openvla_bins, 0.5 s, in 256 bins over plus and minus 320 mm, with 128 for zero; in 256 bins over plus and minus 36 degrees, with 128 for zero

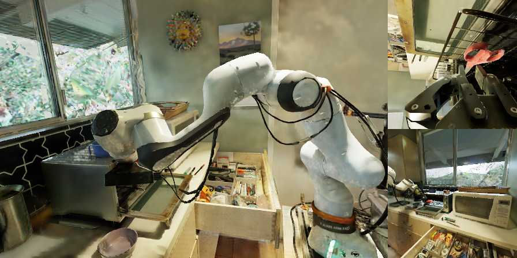R -199 151 768, 2 49 87, -100 6 0, 24. Camera 508, -5 -97 -22

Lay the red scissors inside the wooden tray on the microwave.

129 135 137 127 124 127 71
